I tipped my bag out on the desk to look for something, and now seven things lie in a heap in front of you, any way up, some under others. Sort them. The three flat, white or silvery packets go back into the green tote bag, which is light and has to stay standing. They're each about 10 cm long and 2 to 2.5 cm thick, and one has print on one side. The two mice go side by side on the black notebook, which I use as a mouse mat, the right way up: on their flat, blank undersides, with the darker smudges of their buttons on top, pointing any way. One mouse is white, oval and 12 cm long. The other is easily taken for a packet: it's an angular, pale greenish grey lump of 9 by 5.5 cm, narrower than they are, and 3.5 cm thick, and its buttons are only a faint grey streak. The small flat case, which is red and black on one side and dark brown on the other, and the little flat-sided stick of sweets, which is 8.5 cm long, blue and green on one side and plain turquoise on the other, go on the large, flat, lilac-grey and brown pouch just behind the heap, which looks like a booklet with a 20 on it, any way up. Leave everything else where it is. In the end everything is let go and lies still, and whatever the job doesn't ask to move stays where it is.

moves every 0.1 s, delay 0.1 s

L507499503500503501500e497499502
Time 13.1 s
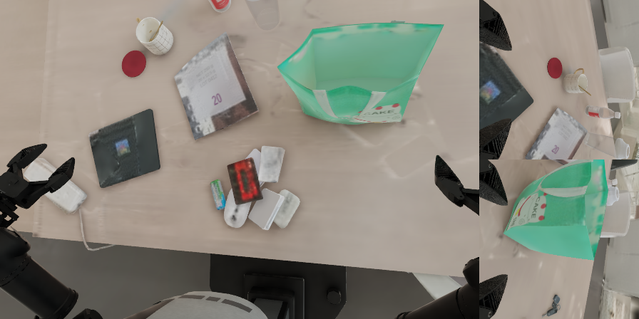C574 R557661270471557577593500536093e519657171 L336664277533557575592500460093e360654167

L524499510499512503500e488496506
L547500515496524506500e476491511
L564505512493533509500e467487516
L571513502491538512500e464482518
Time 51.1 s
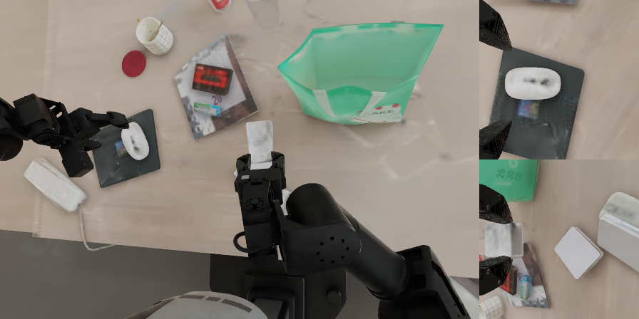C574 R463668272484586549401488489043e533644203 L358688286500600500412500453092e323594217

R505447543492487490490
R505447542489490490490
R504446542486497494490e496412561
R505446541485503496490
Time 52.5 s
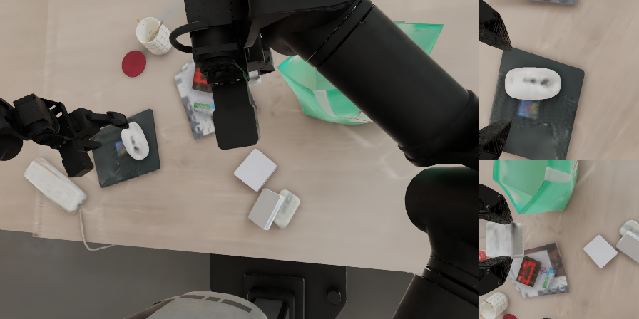C574 R466630299489598514401490488043e532588243 L358688286500600500412500453092e323594217

R535502505497509496490e519481493
R554502507495515494490e527473488
R565500507494519495490e530469484
R572498507495521497490e533470479
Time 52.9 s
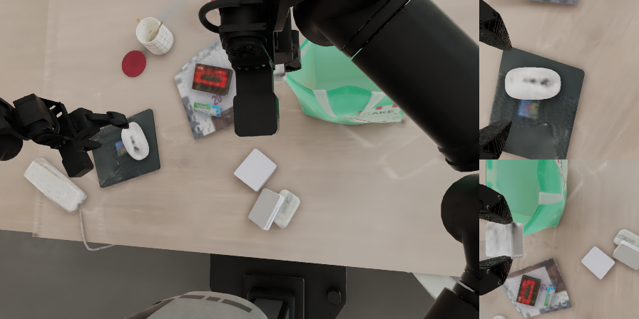C574 R480631300494599509400494503043e538582240 L358688286500600500412500453092e323594217

R573497505495522498490e532473477
R566496502496522500490e527477477
R553496500497518501490e522483480
R534497499498511501490e513490487
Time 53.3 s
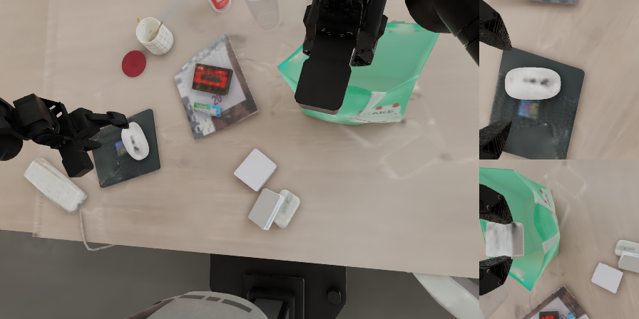C574 R509630301497600503406496535043e550572232 L358688286500600500412500453092e323594217

R514499500499505500490e505496495
R503500500
hold
hold
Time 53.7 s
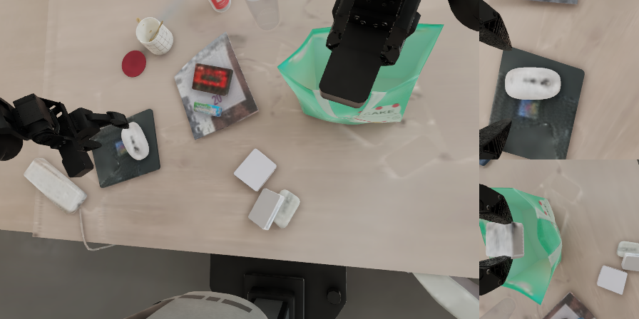C574 R512630300496600503408496539043e552570229 L358688286500600500412500453092e323594217

hold
R499509502499501500490e499503502
R497533507497503502490e493510508
R495565511494505503490e485521516
R498591509492507502490e478531521
